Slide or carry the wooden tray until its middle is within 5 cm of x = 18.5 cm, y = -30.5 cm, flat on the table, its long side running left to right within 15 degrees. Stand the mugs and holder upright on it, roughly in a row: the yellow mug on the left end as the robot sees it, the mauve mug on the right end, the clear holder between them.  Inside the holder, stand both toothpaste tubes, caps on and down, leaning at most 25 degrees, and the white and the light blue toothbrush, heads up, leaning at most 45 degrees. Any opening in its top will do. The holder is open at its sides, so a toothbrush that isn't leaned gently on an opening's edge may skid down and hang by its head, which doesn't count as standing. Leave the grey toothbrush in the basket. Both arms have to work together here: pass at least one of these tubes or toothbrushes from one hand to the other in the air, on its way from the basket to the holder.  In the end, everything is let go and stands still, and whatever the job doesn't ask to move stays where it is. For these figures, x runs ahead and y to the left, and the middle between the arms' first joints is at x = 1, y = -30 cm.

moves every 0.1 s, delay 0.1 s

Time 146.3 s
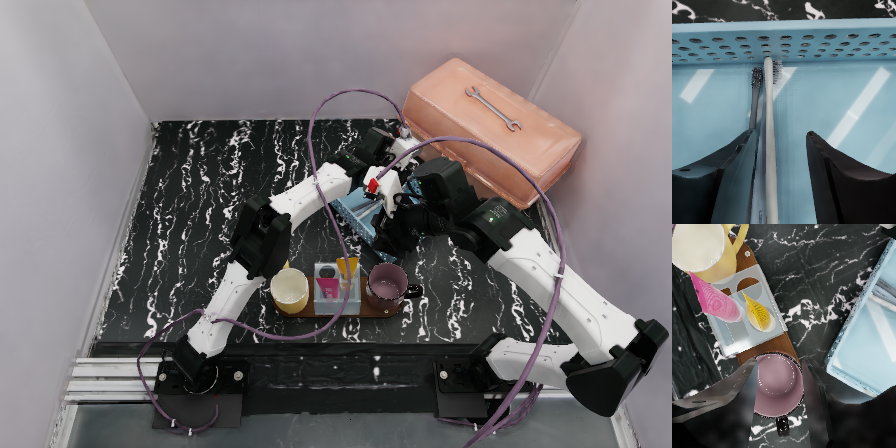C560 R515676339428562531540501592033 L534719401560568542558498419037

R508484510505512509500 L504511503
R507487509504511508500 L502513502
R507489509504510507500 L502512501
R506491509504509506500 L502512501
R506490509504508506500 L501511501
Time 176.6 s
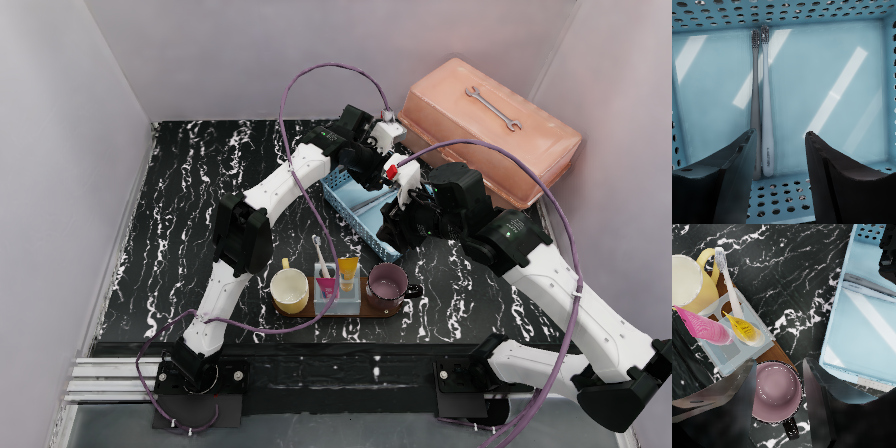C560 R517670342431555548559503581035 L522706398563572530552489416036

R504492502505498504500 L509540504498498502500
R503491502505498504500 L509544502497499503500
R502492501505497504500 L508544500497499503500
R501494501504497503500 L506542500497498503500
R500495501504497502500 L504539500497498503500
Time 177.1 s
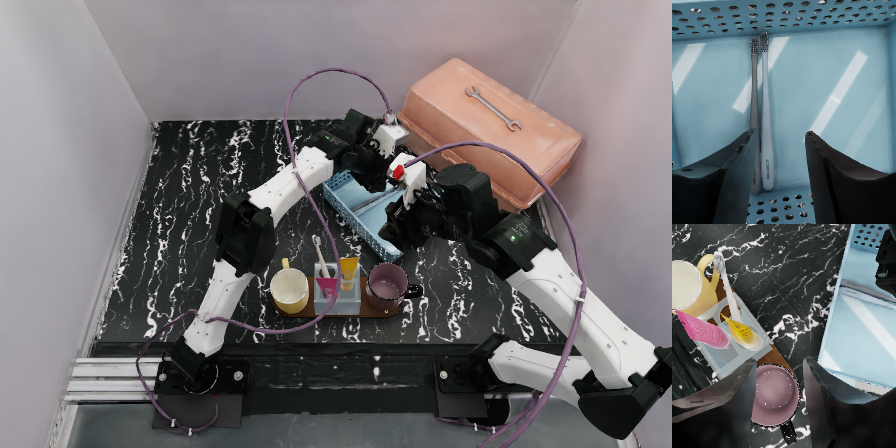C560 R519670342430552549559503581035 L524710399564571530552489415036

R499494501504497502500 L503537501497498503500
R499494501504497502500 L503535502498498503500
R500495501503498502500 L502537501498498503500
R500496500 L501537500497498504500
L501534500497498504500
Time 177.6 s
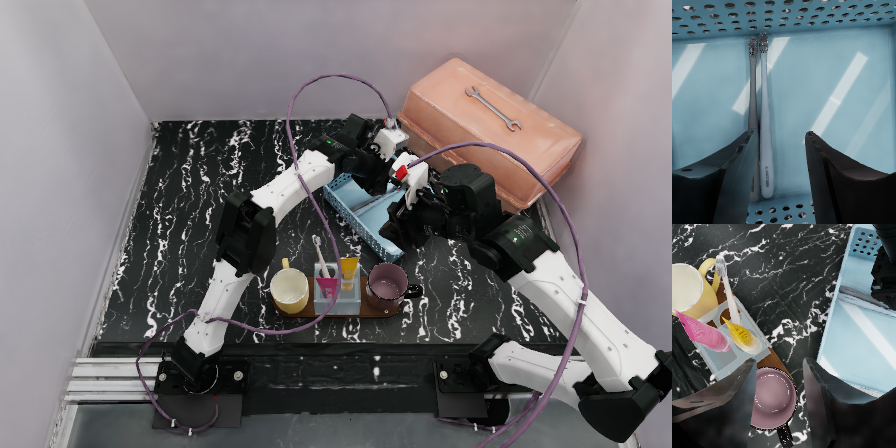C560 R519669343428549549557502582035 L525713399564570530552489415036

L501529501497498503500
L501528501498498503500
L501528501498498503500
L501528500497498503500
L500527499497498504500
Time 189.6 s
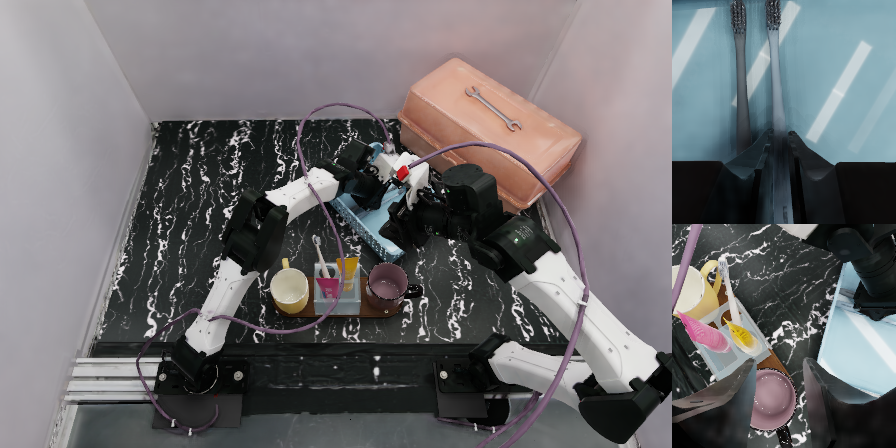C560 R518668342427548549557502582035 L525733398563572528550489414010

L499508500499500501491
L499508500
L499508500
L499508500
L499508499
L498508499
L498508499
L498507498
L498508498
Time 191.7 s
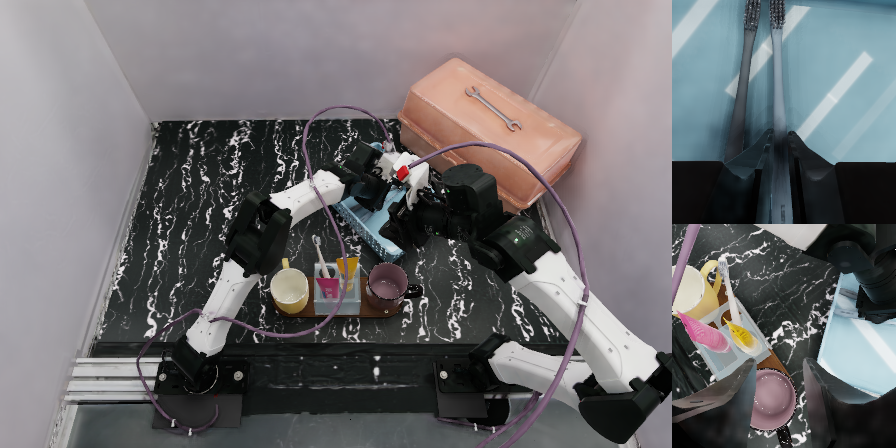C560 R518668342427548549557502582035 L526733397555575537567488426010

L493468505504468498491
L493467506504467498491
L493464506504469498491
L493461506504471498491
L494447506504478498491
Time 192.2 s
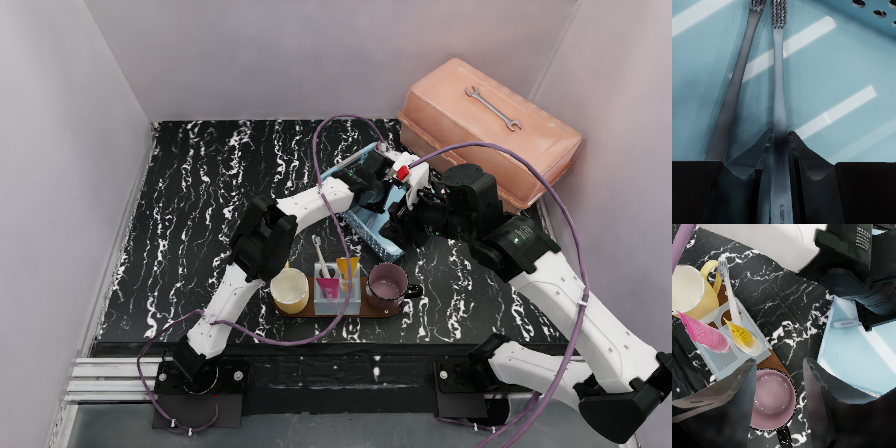C560 R518668342427548549557502582035 L526733397537576553587490452010

L496435508505485497491
L498425510508490496491
L497425509509494496491
L496435505508496497491
L497431504513496496491
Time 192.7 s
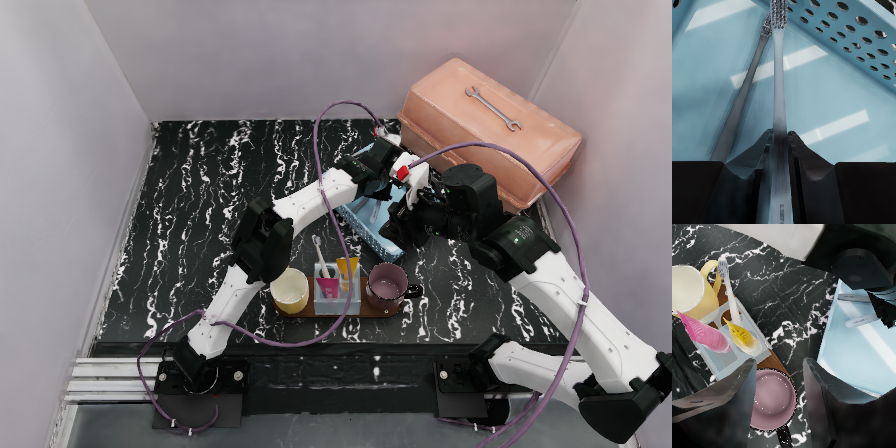C560 R518668342427548549557502582035 L526720399530574560593490465010

L498424505517496494491
L498429504516497494491
L499422506519497492491
L496417506522499489491
L493414504525501488491
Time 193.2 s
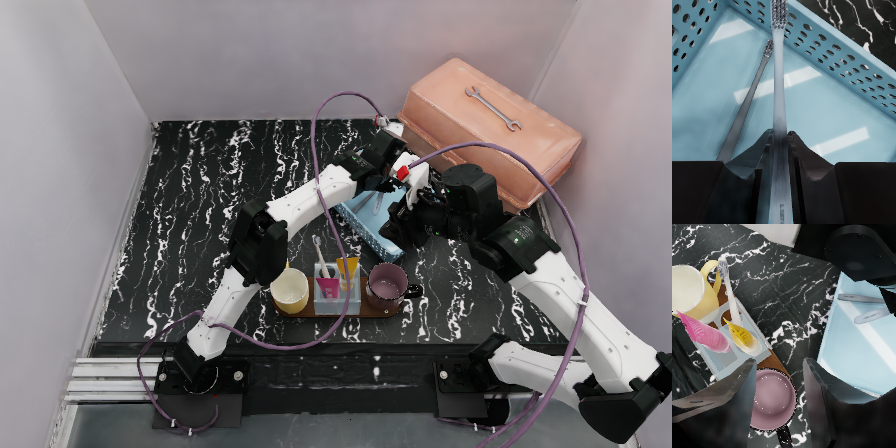C560 R518668342427548549557502582035 L527710400530567568594491467010

L493424502522502490491
L497426505521502490491
L492430498521507488491
L482439487521512487491
L473441478521517486491
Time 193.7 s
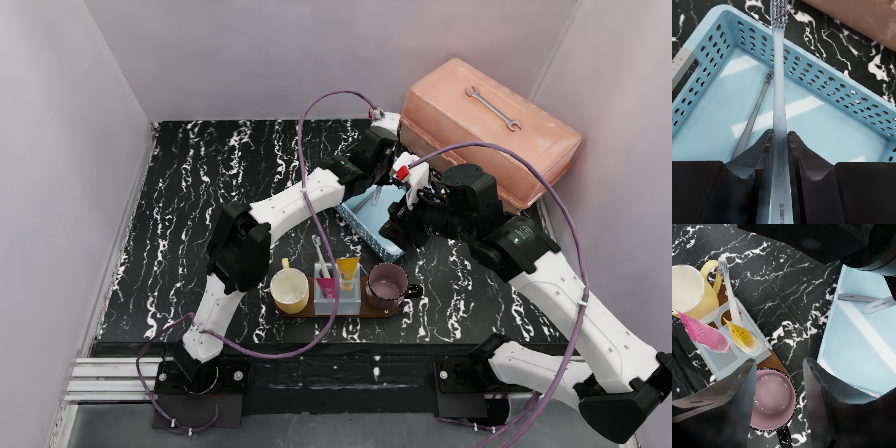C560 R518668342427548549557502582035 L524700399537555575592490462010

L475429478524521482491
L485425492523516482491
L487429490524518482491
L487436484523520483491
L479447473522524485491
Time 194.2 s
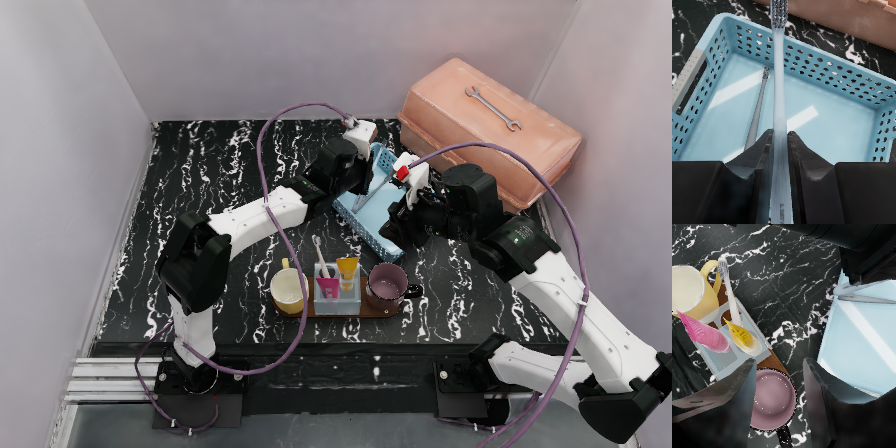C560 R518668342427548549557502582035 L515693392556539573582485445010

L474443471523525484491
L476435471526526482491
L478434468527527481491
L478438465527528482491
L477443462526528483491
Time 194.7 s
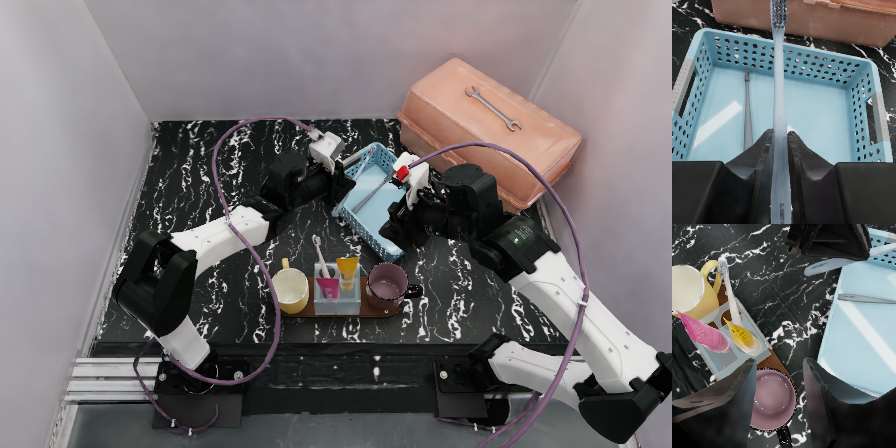C560 R518668342427548549557502582035 L504688384577520561564482425010

R498496506500496501500 L476445460526528484491
R495492512499492502500 L476447458526528485491
R491483521499485503500 L476448457526527485491
R485472524500478506500 L476452457524526486491
R481464523502472508500 L481458461521522488491
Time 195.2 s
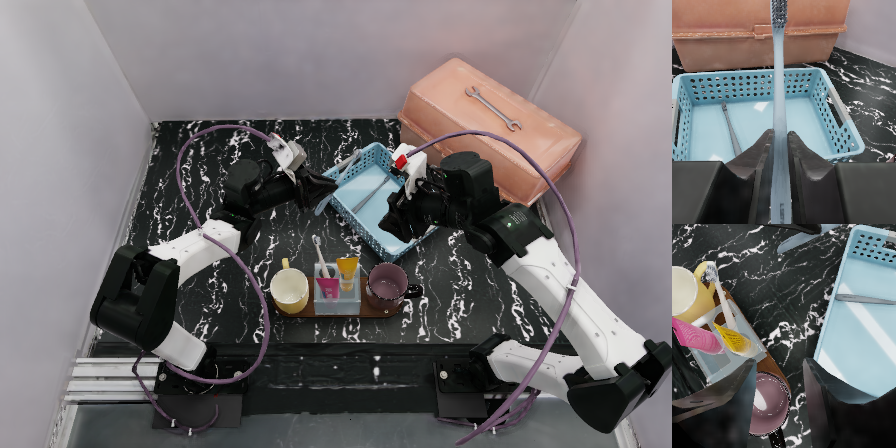C560 R518668349426550545554505584035 L495679376592497539539489409010

R480464520501468509500 L486463465518518491491
R480467515501467509500 L492469472514513494491
R483471510500469508500 L495476479510508496491
R486477502500473507500 L495482486507504498491
R489479497499477506500 L495486490505502498491
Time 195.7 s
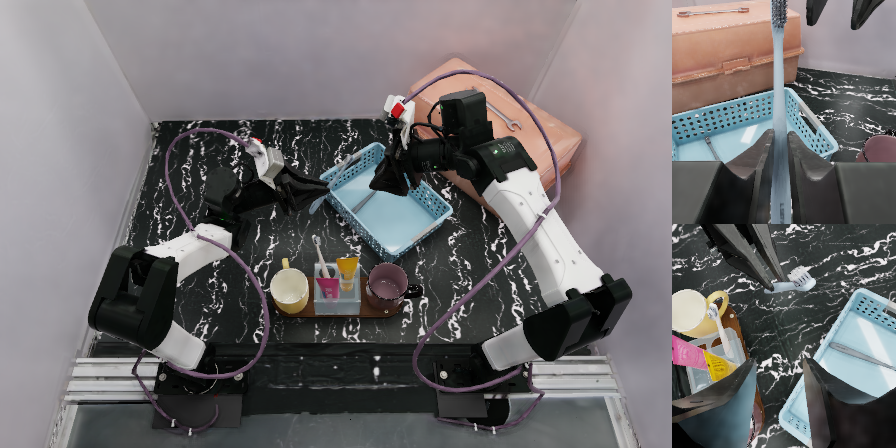C560 R513658363413543523529508595035 L492672369596484522522498402010

R492482494499480506500 L494488492504501499491
R494484494498483505500 L494488492504500499491
R496488494498486505500 L495490494503500499491
R497489493498488504500 L497491494503500499491
R498490492498490504500 L499496498
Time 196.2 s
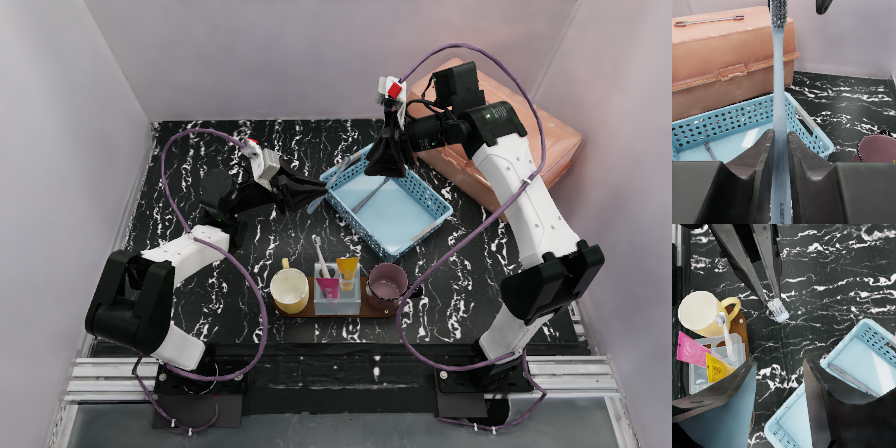C560 R510654366409540508512509599035 L491669367596482520520502402010

R498488493498490504500
R498489494498490504500 L500503501
R498489495497491504500 L500503501
R499493493497493504500 L500502501
R500494490497494504500 L500502501
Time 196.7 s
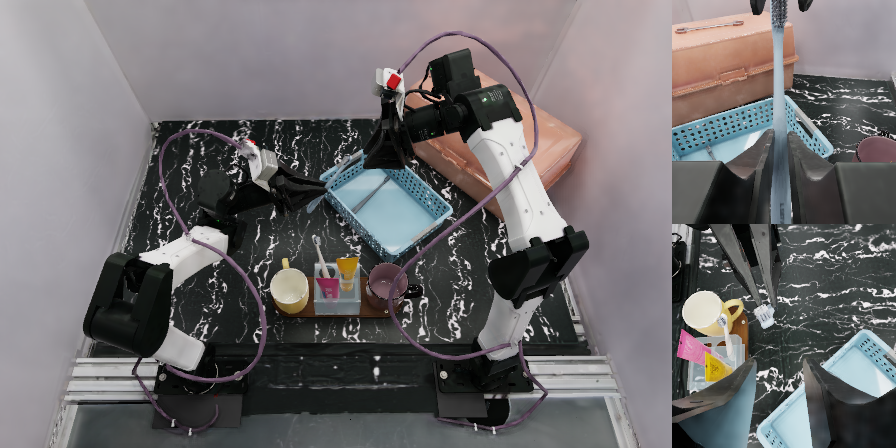C560 R509651368408539502505508600035 L491668366596482519520503402010

R500494488497495504500 L500501501
R500493489498496504500
R500493490498496503500
R500493491498496503500
R500493492499497503500
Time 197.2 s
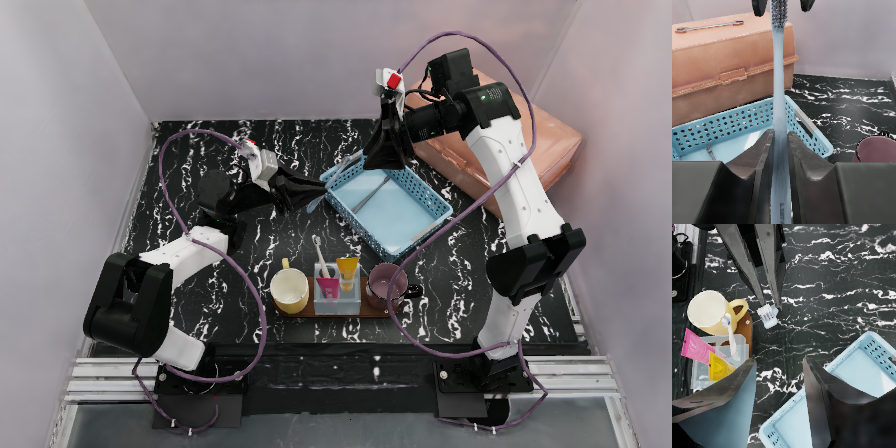C560 R509651367408538499503510599035 L490668366596482519520503402010

R500495495499498503500
R500498498
hold
hold
hold
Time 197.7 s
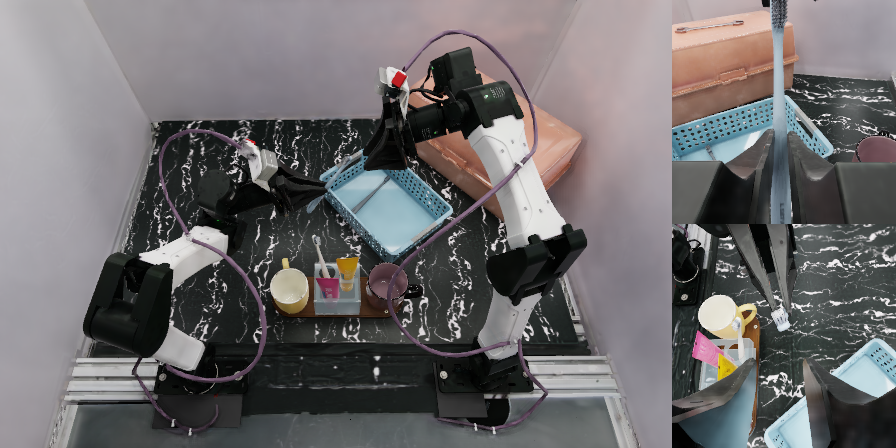C560 R509649366406535496500511599035 L490668366596482519520503402010

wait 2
R492505501498501498500
R486508502496501497500
R485508503496501497500
R483510505497502497500
R483511507499502498500
R483509507501503498500
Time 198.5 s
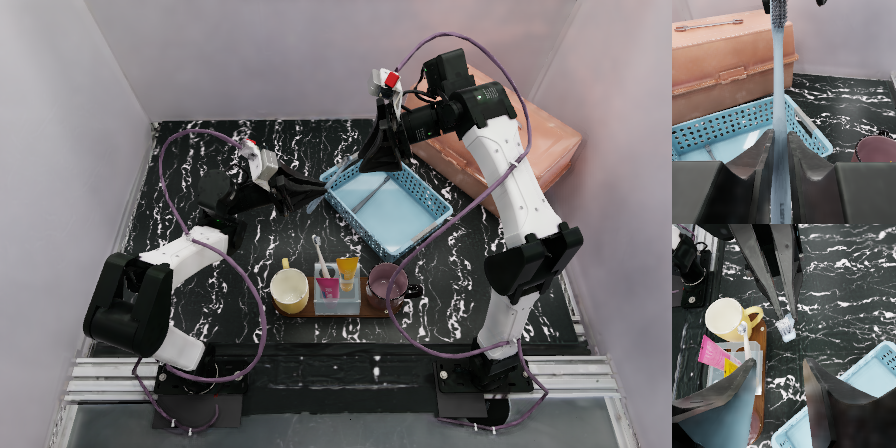C560 R506650365407535494500515599035 L490668366596482519520502402010

R486509506501503498500
R487505505502503498500
R488501504503503499500
R488501503503503499500
R488501503503502499500
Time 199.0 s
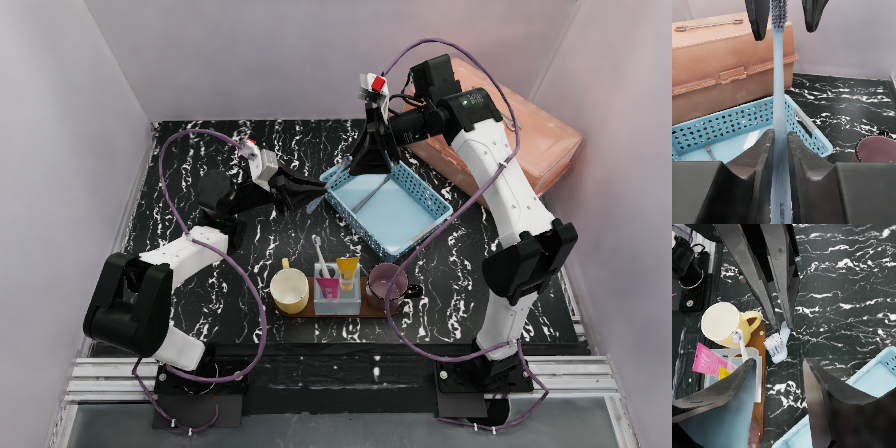C560 R502654366407536494500517598035 L490668366596482519520502402010

R490499502504502499500
R493496502504502499500
R495497502504503499500
R497497502503503499500
R497497501503503499500
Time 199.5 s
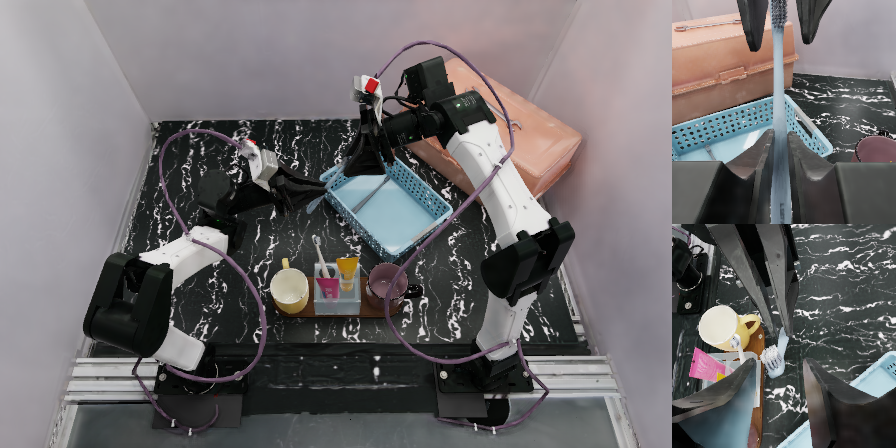C560 R500655366407536494500517599035 L490668366596482519520502402010

R497495500503502499500
R498495500503502499500
R499495500503501499464
R500496501502501500464
R500497501501501500476
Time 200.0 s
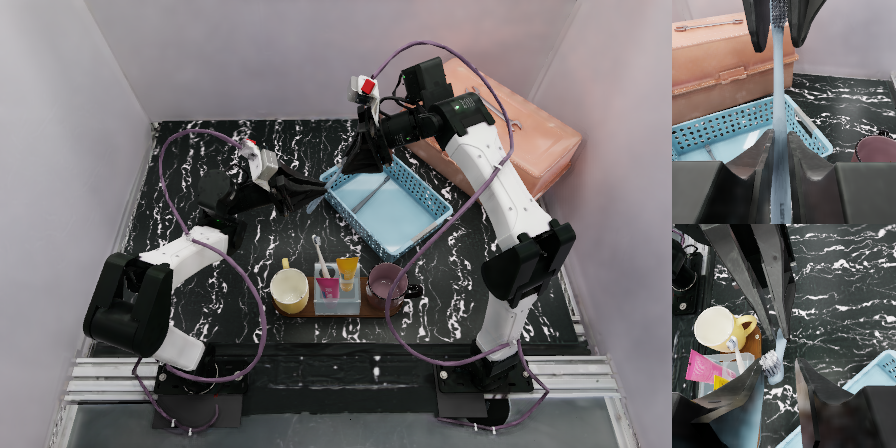C560 R499655366407538496502515599018 L490668367596482520520502402010

R500497500500500500487
R500498500500500500487
R500497500500500500487
R500497500
R500497500
R501498500
hold
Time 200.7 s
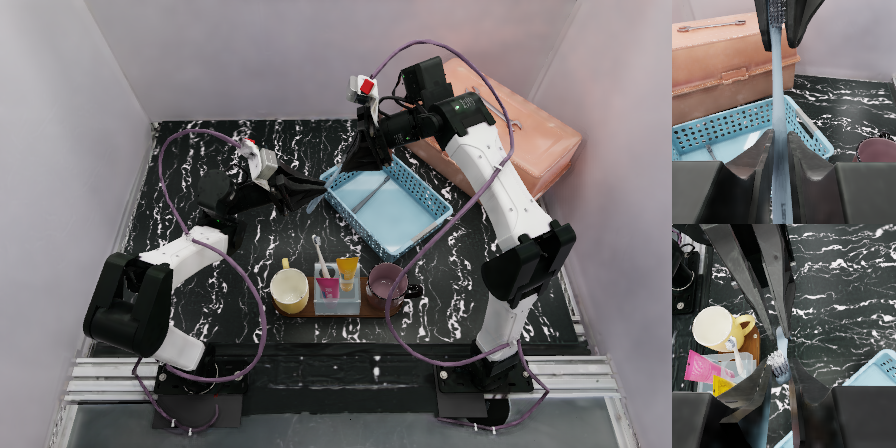C560 R499655366408538497503514599013 L490668367596481520521502402010

L501502500
L501502500
L500502500
L500502500
L500502500
L500502500
L500502500
L500502500
L501502500
L500502501
L500502501
L500502501
hold
L500501501500500500518
L500501500500500500518
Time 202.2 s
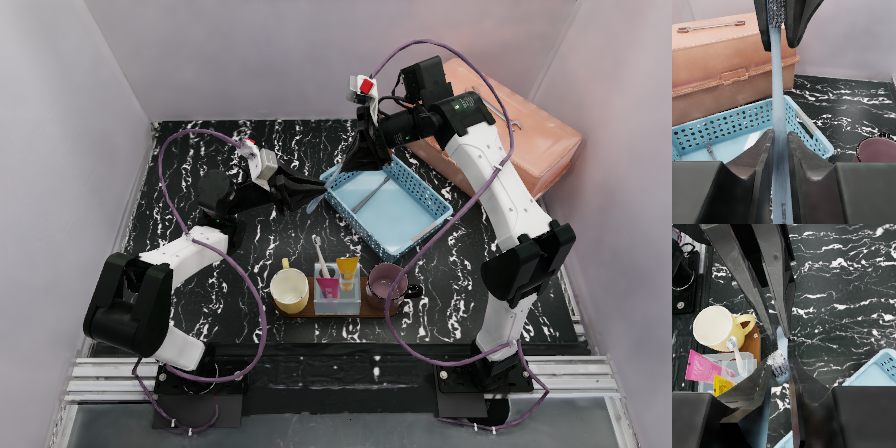C560 R499655366408539497503515599013 L490668367596481520521502402010

L500501501500500500516
R500503502 L499495500
R501505503 L499491500502498498500
R501505503 L499491500502498498500
R501505503 L499491500502498498500
R501505503 L486494497502498498500
R501505503 L473496494502498498500
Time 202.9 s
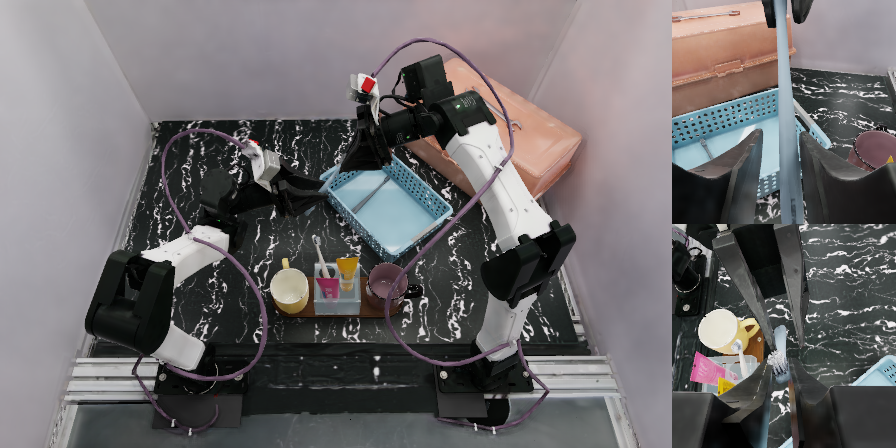C560 R498653365407536495500515599012 L491671367597484519519500402027

R501505503 L461500490501496500523
R501505502 L455505484498495502523
R501505501 L461508481496496504517
R513503495501504498490 L469509477492493507500
R524501489503506497490 L475513477488490510500
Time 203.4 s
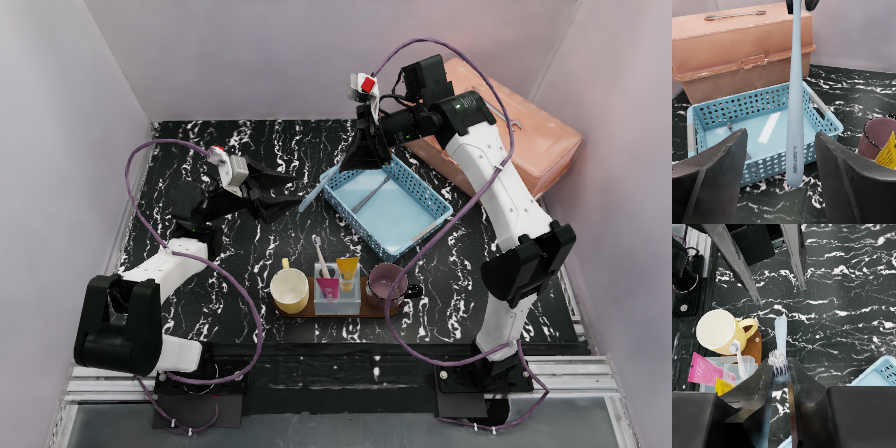C560 R498653366407537495501514599011 L475668365594483528529504404050

R535496481506508496490 L479518480485488511500
R542481477511509497490 L480524485484487511500
R543476473514509497490 L480531493481485511500
R531483479511506497490 L485532499482489509500
R527492477508506496490 L485525498485489508500
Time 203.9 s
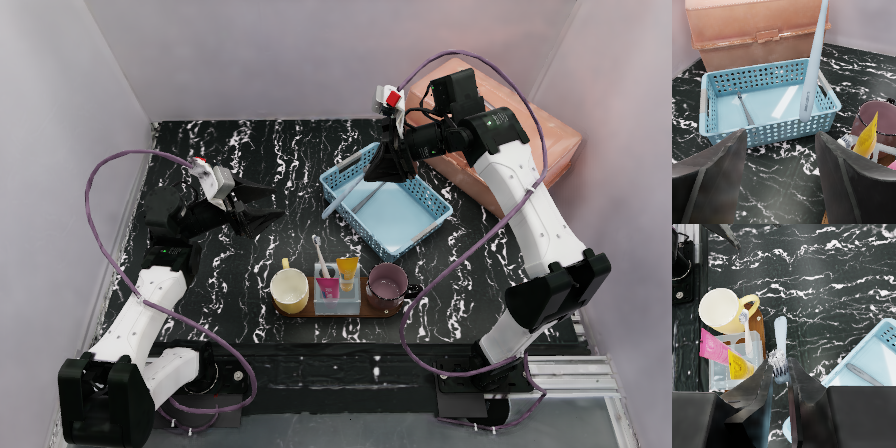C560 R511652358409541506511510599011 L467668357591496542542500409050

R525499475506506495490 L484516496488488508500
R529503469505508493490 L482509493490487509500
R525497475506507495490 L486503493493490508500
R522493471507507495490 L485504493493490508500
R520497468506507495490 L484509494491489508500
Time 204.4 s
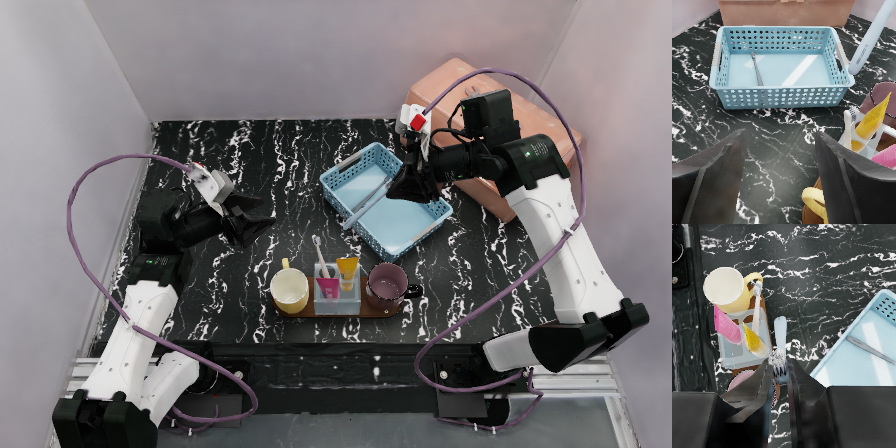C560 R519650348412544516519503598011 L462672354583509554555494417050

R521503463503508494490 L481510492490487509500
R516502471502507495490 L485506493493490507500
R511501468502505494490 L483504492493490508500
R506505465501503493490 L481506491491489509500
R505511463500503491490 L480505490491488509500
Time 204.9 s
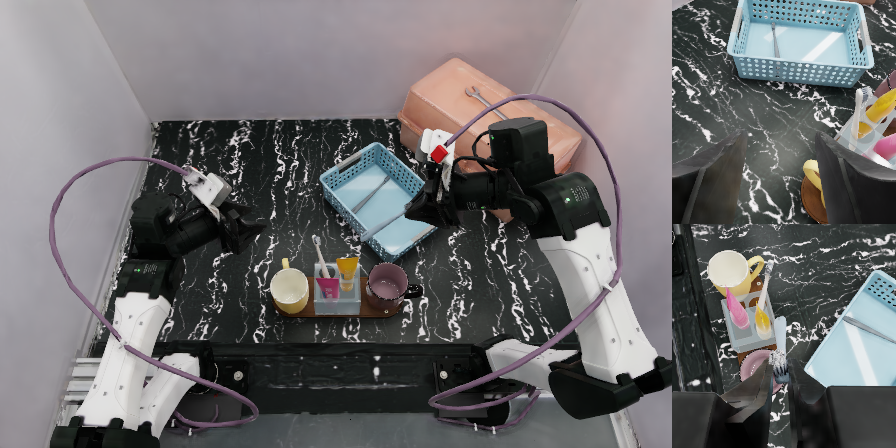C560 R525649335415547525526495597011 L456674351574521564566493426050

R494514466500497489490 L478505487490485510500
R483516472501492488490 L475507485489483512500
R482516485500493489490 L479507488491486510500
R481520494500493490490 L479507488491487510500
R482521501500495491490 L481508488491488509500
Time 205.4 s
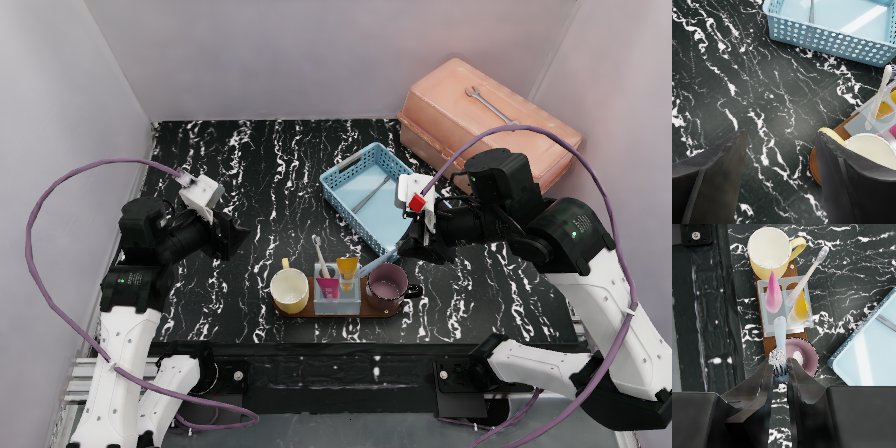C560 R520653320419556515513492599011 L447674347557536574580495440050

R483518501501495493490 L484505490492490508500
R484516500502494495490 L488502492494493507500
R487514504504496498490 L492502494496495505500
R487513507504497499490 L495501496497497504500
R487512507504497500490 L497499497498498503500
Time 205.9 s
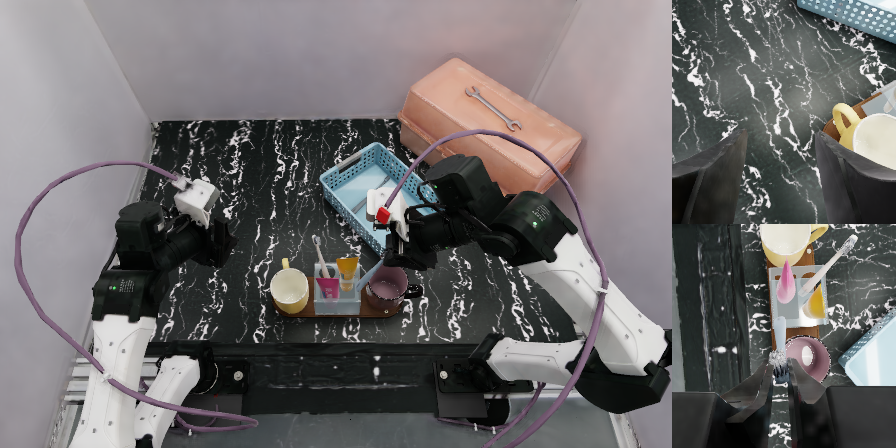C560 R516661319424565508506495600011 L442676343545546577587498451050

R489504507505497501490 L499496498
R489503507505497501490 L501494499
R489503507505497501490 L503494500
R489505507505496501490 L503494500
R489507506504496501490 L504494501
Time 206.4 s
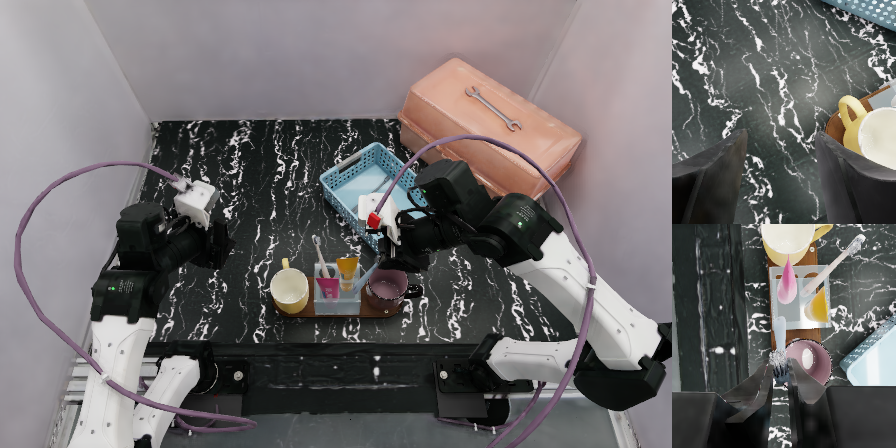C560 R514665319425566506504495600011 L440677342541549577588499453050

R489506506505496501490 L504494501
R490503505504497501490 L504494501
R491500505504497502490 L502496501
R493498506504498502490 L501498501
R494498505504498502490
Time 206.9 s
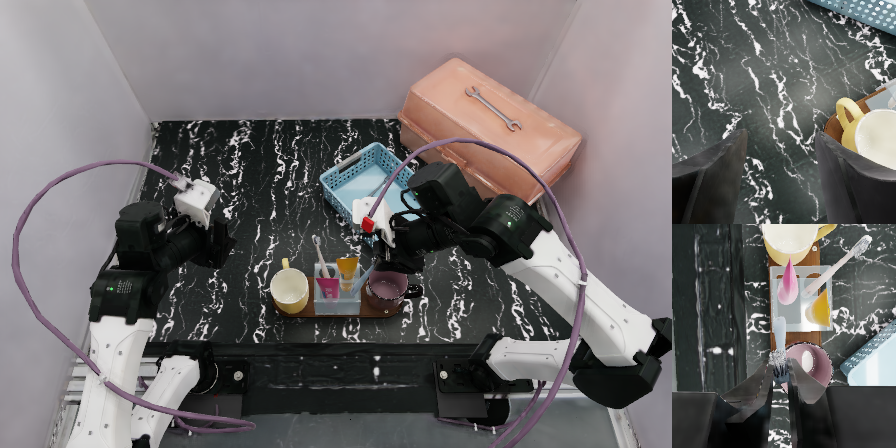C560 R513667320426567505502495600011 L441675342542548577588499452050

R494498505504498502490
R494498505504498502490
R495499504504499502490
R496499503
R498500501
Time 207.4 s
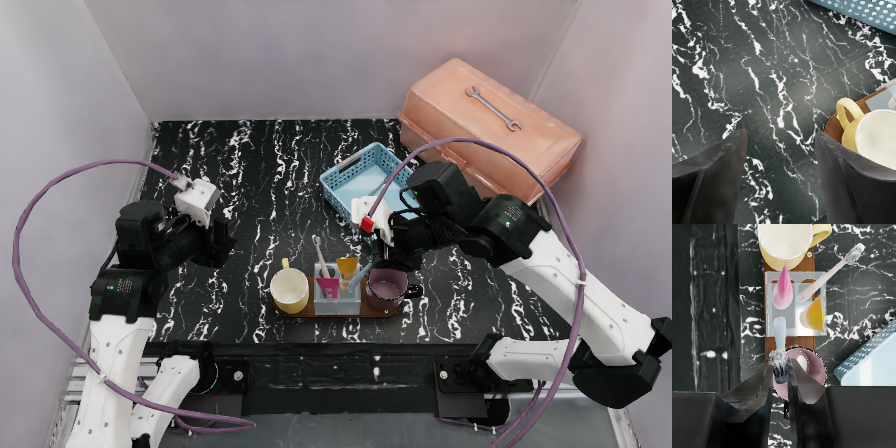C560 R511667321425565506501493600011 L441675343542548577588499452050

hold
hold
hold
hold
hold
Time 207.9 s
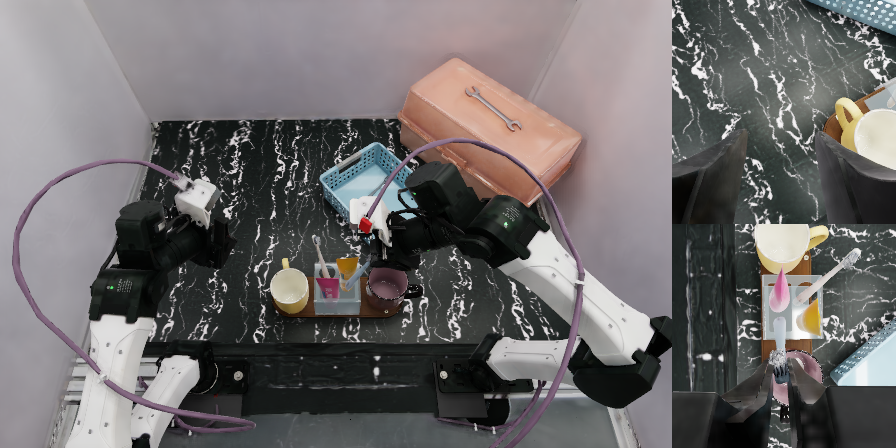C560 R511667321424565506501491600011 L441675343543548577588499452050

R503504500
R505509501
R505511501
R503509502
R501506502
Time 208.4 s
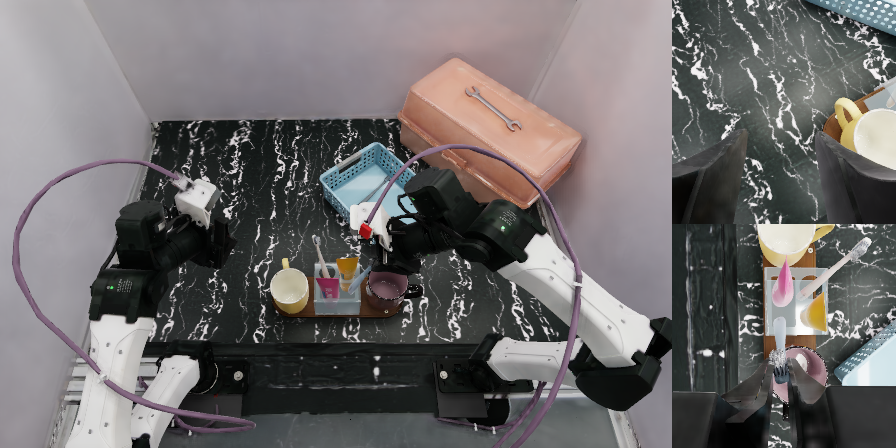C560 R512670320425566506500492600011 L441675343543548576587499452050

R499505502501499501490
R498506501
R497507501501499499490
R496509500501499498490
R496510500502499497490
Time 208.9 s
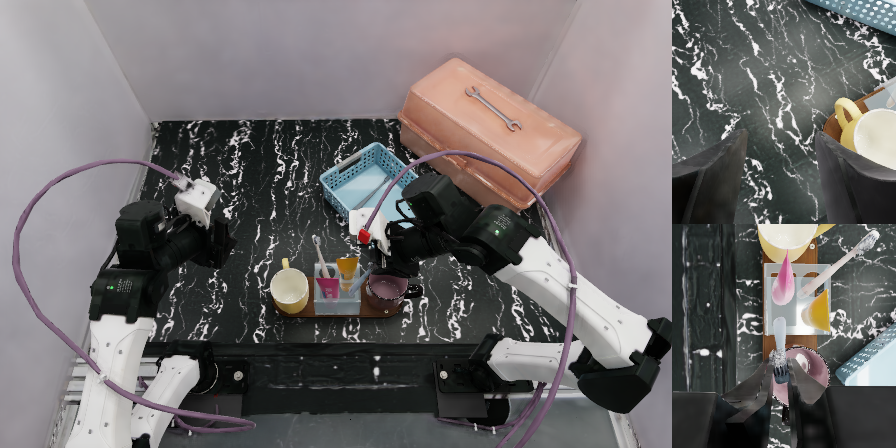C560 R512674321426567505499491600011 L441675343543548576587499452050

R493514499502499495490
R491517500502500492490
R489520501502500490490
R488522502501501489490
R490522502500502490490
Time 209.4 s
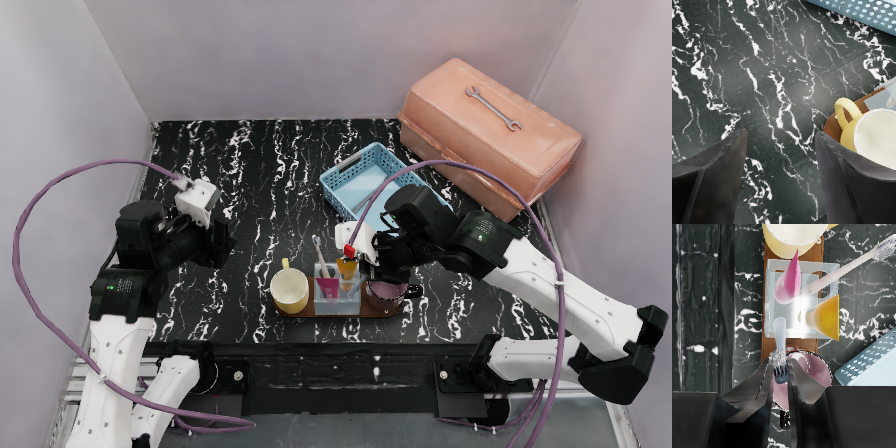C560 R509679319431572505495488599011 L441675343543548576587499452050

R493519503500503493490
R496513503500504495490
R498512503499504497490
R498511502499504497490
R498511502498503498490
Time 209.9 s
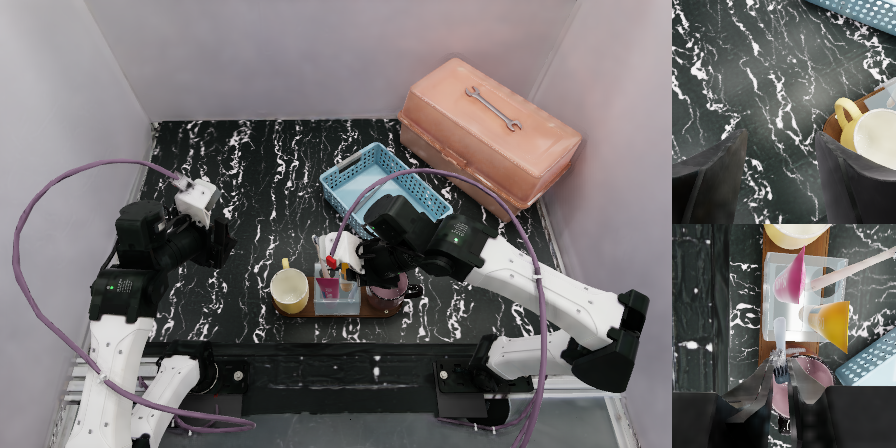C560 R507685319437577506494487599011 L441675343543548576587499452050

R498511501498503498490
R498511501498503499490
R498511501498503499490
R499510501
R499506501
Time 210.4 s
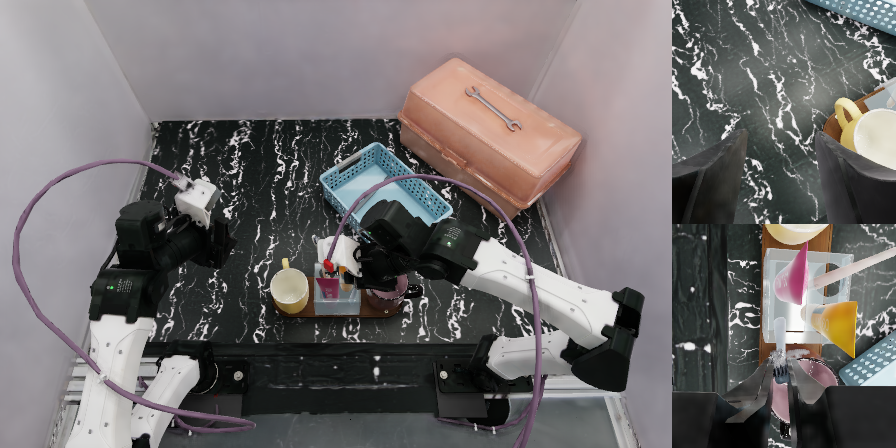C560 R506689319438578507494487599011 L441675343543548576587499452050

R499504501
R499502501
R499502501
R500502500
R500502500
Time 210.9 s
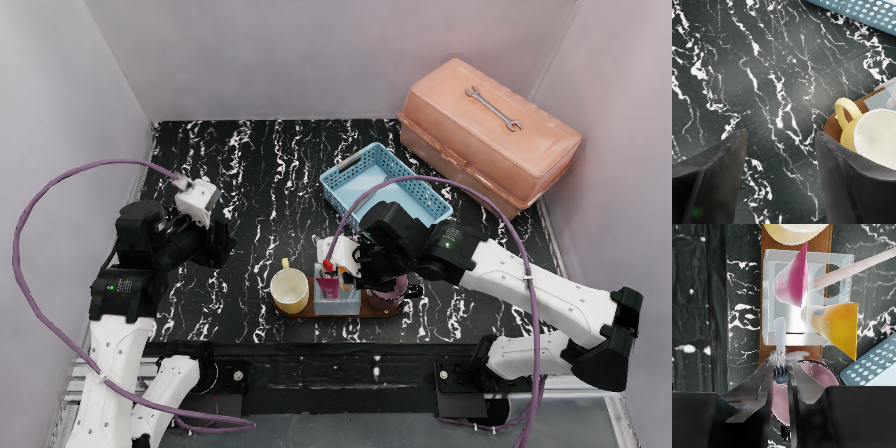C560 R506689319438578507496488599011 L441675343543548576587499452050

R500502500499501499519
R500502500500500499519
R501501500500500500518
hold
hold
